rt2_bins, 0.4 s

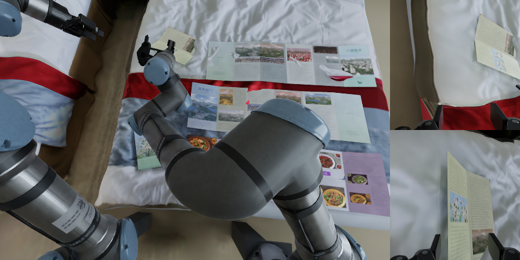R 793 121 82, 74 7 -66, 65 -32 69, 58. L 791 400 182, 23 -50 -84, -16 -87 47, 59. Camera 256 -61 738, 29 6 -96, 8 -100 -4

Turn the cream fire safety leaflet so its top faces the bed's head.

0 128 128 128 127 128 128 86 128 128 128 128 128 128 85
